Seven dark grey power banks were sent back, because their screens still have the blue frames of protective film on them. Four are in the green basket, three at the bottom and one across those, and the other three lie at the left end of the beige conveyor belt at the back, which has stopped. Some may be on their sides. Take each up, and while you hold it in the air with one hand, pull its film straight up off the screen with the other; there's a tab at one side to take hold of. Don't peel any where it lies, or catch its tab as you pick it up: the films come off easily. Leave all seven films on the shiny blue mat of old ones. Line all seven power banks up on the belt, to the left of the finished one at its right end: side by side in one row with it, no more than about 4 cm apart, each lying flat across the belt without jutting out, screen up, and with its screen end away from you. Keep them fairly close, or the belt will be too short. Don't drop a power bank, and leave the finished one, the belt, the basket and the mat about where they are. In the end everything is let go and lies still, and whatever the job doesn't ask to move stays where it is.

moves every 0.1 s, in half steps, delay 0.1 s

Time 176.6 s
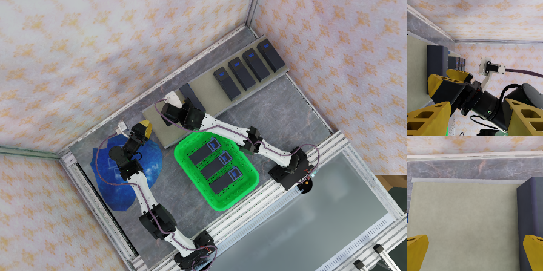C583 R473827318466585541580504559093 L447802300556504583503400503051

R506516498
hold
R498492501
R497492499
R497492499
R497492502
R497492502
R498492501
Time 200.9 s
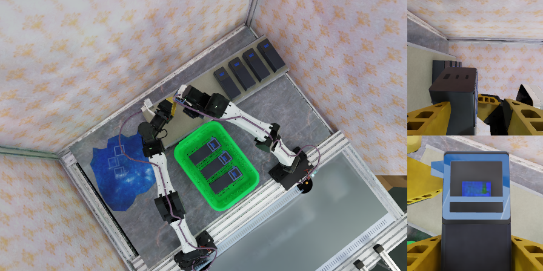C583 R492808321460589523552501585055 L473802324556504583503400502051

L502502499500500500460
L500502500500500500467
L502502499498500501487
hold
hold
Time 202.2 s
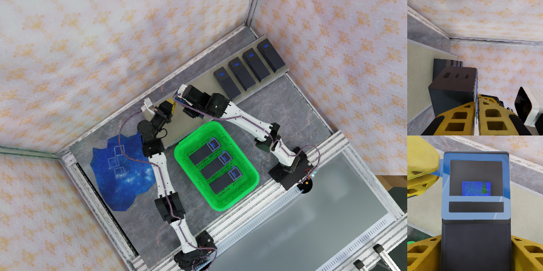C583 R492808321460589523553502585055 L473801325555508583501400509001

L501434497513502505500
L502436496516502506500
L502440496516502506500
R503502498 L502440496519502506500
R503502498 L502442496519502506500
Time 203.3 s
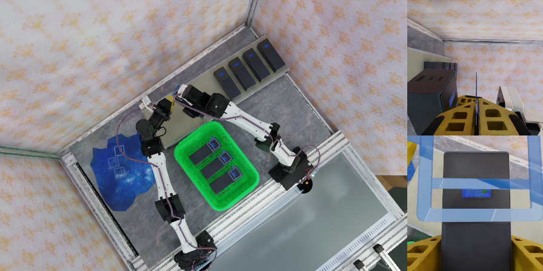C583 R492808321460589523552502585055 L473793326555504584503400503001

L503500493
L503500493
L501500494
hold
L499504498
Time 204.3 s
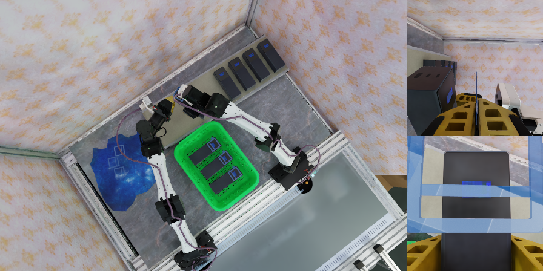C583 R492808321460589523552502585055 L474793325556504583503400503001

R503500505501504502490 L484502487
R510502510501506502490 L472502473
R516506516501510502490 L456500453
R519504521501512502490 L437492439
R522492526503514505490 L428484437507498503500
R525476534506516508490 L427486436506494505500
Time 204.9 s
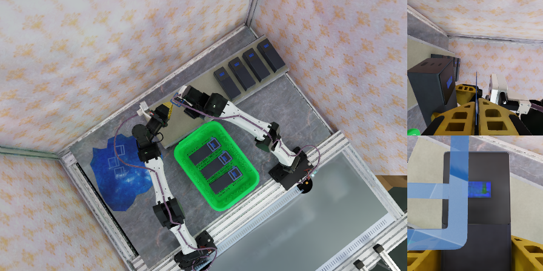C583 R494813321464591521554502584055 L469795318556507583501400508001

R529472536510518510490 L437494436504494507500
R534470535510520510490 L442504436502494506500
R526464528510516510490 L461502457503496505500
R527464530510518510490 L456512457500490507500
R529468536510520510490 L452524455494486509500
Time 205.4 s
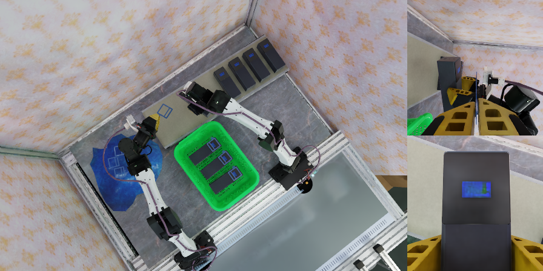C583 R498815326466591524560501580055 L457795306551509585501400509001

R536474539510522510490 L443534444488480508500
R532474534508520509490 L449524460490482507500
R535474537510520508490 L443532459486478505500
R536474539510522508490 L442544457482476505500
R540474541511524509490 L435558447478472503500
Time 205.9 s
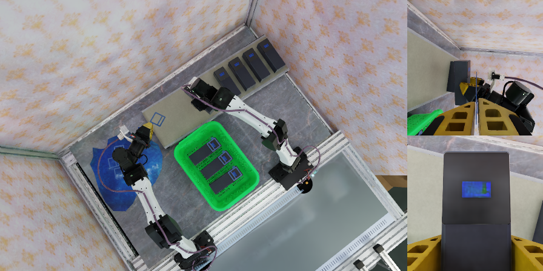C583 R503816330468591527566502575055 L449798297544514589505401514001

R531472532510520508490 L444548461482476502500
R534474535510520508490 L441548460481474503500
R536474539511522509490 L441550456479474505500
R540480541511524509490 L435556443476470504500
R534478532510520508490 L444546456481476503500
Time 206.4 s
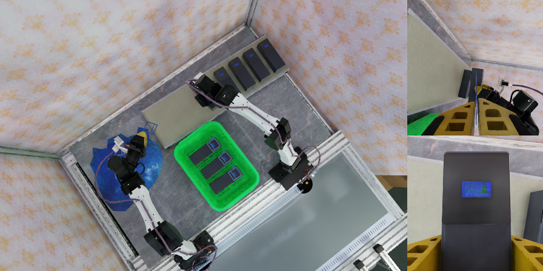C583 R508818335469590530573502568055 L440805288532524592504403524001

R532484534512520507490 L442548454481476503500
R530490533512518507490 L441552453479474505500
R531498532512518507490 L435560440476472504500
R526492528512516507490 L446548452481476503500
R522496526512514507490 L445546451481476503500
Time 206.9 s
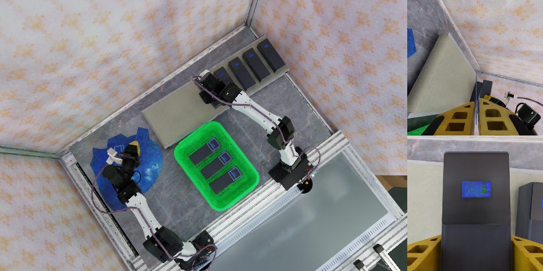C583 R513822339472590532578502562055 L430812279518534592503406534001

R516500523512512507490 L445550448479476502500
R513508520513512508490 L438558438475472502500
R511498517513510508490 L447548451479476502500
R511500517512510507490 L447554451479478502500
R510498518512510507490 L449562450481478503500
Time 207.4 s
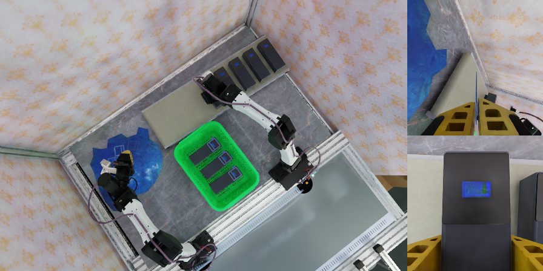C583 R515830340473591532580502560055 L421818270505543590500410543001

R506502520514508507490 L443572442479476502500
R508506519514508507490 L441586441479476502500
R510508515512508507490 L442590450482480502500
R510502515511508505490 L450592462485484503500
R508490516512508507490 L459582475489488502500
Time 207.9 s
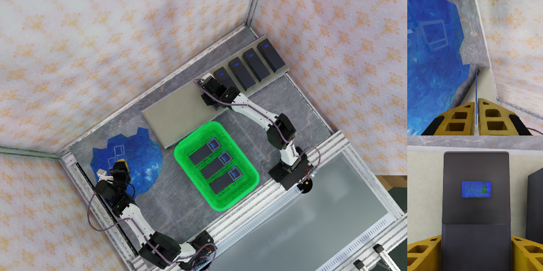C583 R515836340473590533580502560055 L413827261494551586496414551001

R505486518512508507490 L464590483491490501500
R508486519512508507490 L468596488492492498500
R508488516511508505490 L472596490493494497500
R512492514509508503490 L473590489493494497500
R512490514509508503490 L476580490493494497500
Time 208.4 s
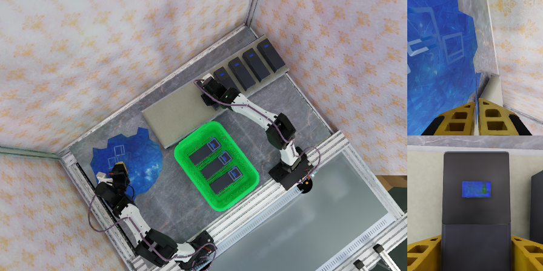C583 R514838340472590534580502560055 L410835258491553584496415553001

R512490514509508503490 L477570491494494499500
R512488514509508503490 L480564492494496499500
R512490514509508503490 L480566489493496497500
R512490514509508503490 L482570488492496496500
R512492514509508503490 L482572488494494495500
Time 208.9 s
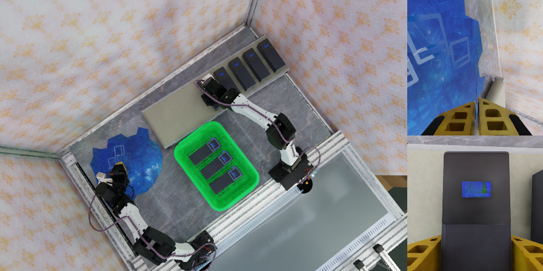C583 R514838340472590534580502560055 L408838258491553585497415553001

R512494514509508503490 L483574490494496495500
R512494514508508502490 L486568490494496495500
R512492514508508502490 L488560489494496495500
R512492514508508502490 L489554491494496495500
R512492514508508502490 L490552492495496496500
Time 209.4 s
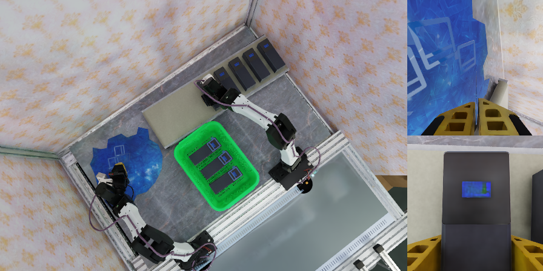C583 R514838340471589535580503560055 L407841258490553584497415553001

R512494514508508502490 L490554490494496495500
R512492514508508502490 L490554490494496495500
R511492512507508500490 L493550490494496495500
R510492510504506499490 L496534493495496496500
R506490508 L496512498
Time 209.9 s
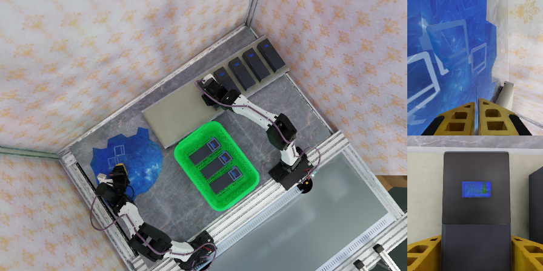C583 R515839341472588538582501558055 L407848257491556583494417555001

R502490503 L496498501
R496492498 L497496502
R494492495
R494492495
R494492495
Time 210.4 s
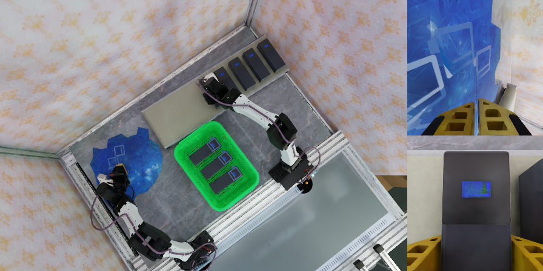C583 R516839343473588539583500556055 L406848257490555583494417555001

R494500495
R495508496
R496508498501498502514 L501498502500500500518
R496508498501498502509 L501498502500500500518
R497508499501498502508 L501498502500500500513
R514556485488496486500
R529638468470496467500
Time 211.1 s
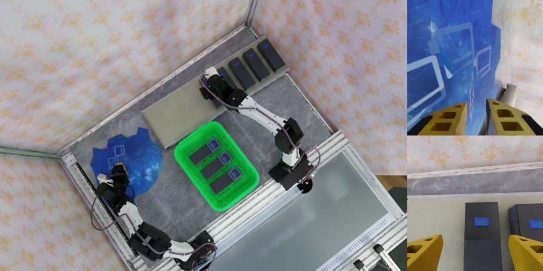C583 R511819347458574553583507556064 L406848257489555583494417555017

R537682458460494455500
R537680458460494455500
R536664461463496460500
R535612462470496467500 L503484486
R530550465477498477500 L504468471
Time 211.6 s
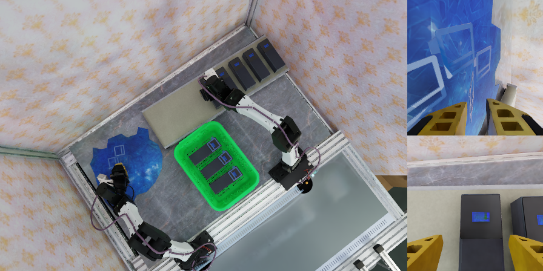C583 R513830345465581547583503556064 L406848257489555583494417555017

R521476467488498486500 L508428458501510504500
R516426467494498495500 L512388446502518511500
R505414468505500504510 L517360457505528518500
R494414463515500512510 L525356473509536523500
R490432463519500514506 L533378488507538522500
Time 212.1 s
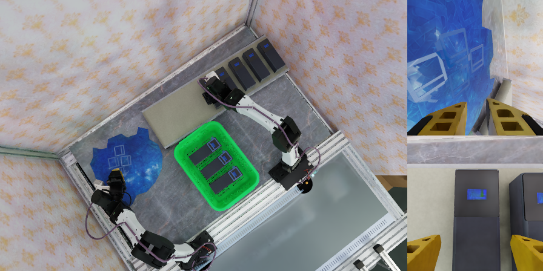C583 R516828341469585543582501557070 L405837250490556583501417556017

R491462472517504510505 L557404488506544520500
R490480490514508510500 L571418483505548521500
R493484500511508509500 L590428483505552525500
R495478503510508508500 L598430487509554530500
R495472503508508509500 L608436492511556534500
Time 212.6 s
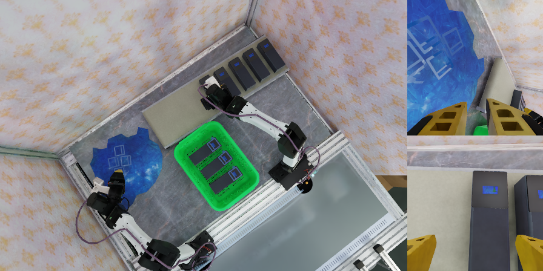C583 R515825336465581547581500559077 L413825248502554584525418552017

R497468502507506507500 L617452491510556532500
R497470499506506508500 L630468492507558529500
R499474498504506507500 L631474491506558527500
R499478498503504505500 L627474488508556526500
R499488498 L625470488509556528500
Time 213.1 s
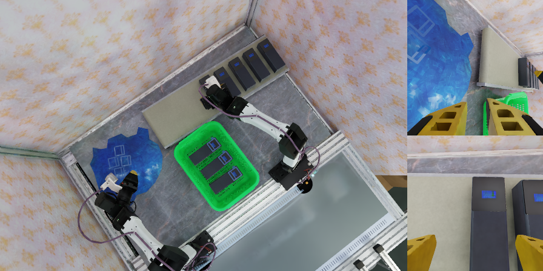C583 R514822336464579550582501557077 L429819248516554583555426537017

L626470487509556528516
L626472487509556528516
L627474484508556526534
L625476481507554524526
L624478479507554524526
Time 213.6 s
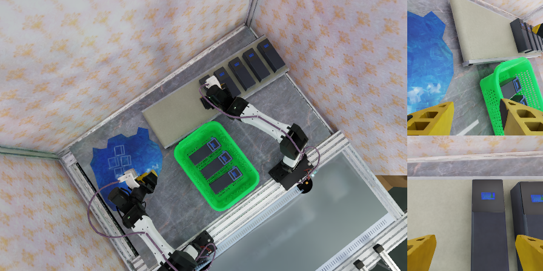C583 R514821336464578551583501556077 L449816248531556577577438514051

L621480476505552525513
L591486477504538517507
L587490472502536518500
L591494470501536519500
L580494472498530516500
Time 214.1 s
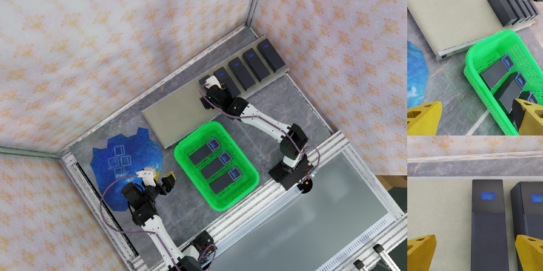C583 R514821336464578551583501556077 L466814248541559569587451490070

L587492472500534517500
L588494469501536519500
L576496470500530514500
L584498467500534517500
L586498466499534520500
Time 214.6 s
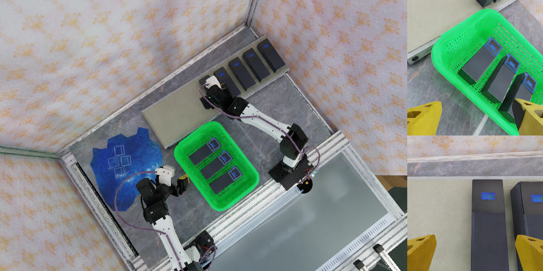C583 R514821336464578551583501556077 L480813247547563561588463471070

L577500467500530517500
L583500465500532517500
L583504463499532520500
L573504465497528517500
L581504462498532518500
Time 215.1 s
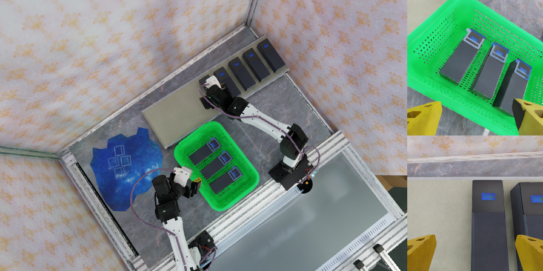C583 R514821336464578551583501556077 L495814245550569553584475452070

L578504462499532520500
L566504462498528518500
L575504461499530520500
L573506462500530522500
L565504463498526518500
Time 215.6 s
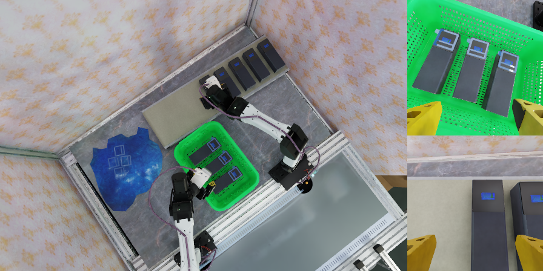C583 R514821336464578551583501556077 L510815242550574544576486436070

L567506464499528520500
L566510465500530522500
L559510470502528521500
L552530474500524517500
L541552482500518514500
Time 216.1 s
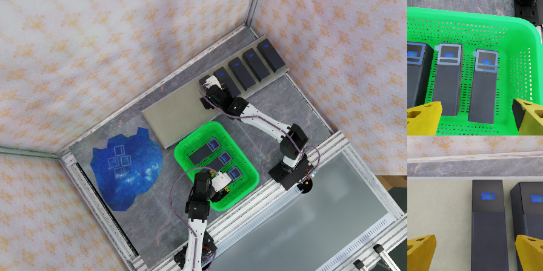C583 R514821336464578551583501556077 L525817238549580535563496422070

L541570486500516514500
L532562490498512511500
L519554499500508507500
L509546506
L508550502
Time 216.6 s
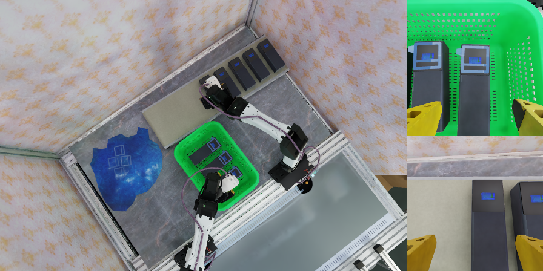C583 R514821336464578551583501556077 L531828236546583531556499417070

L511548498
L512538499
L510528500
L509518499
L507518496
